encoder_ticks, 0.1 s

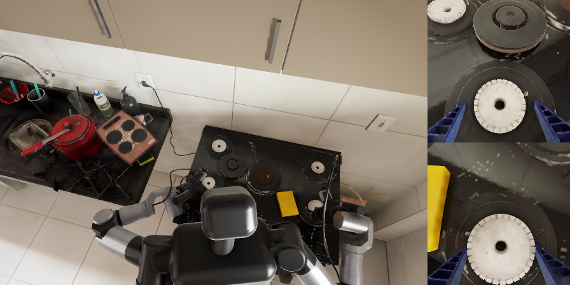R joints 39 -38 -54 -128 -78 80 -114, 185 -483 18, 53 7 -85, 13 -99 0, 81. L joints -43 61 -55 -132 30 48 51, 374 26 18, 51 -58 -63, -75 -66 0, 87. Camera -141 22 1251, 52 -4 -85, -10 -99 -2
2488,1614,1437,591,1155,2955,750,81,1563,2747,1424,543,2393,2597,2624,87

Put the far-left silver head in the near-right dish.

2483,1620,1452,597,1167,2947,743,66,1572,2737,1417,557,2379,2587,2628,86
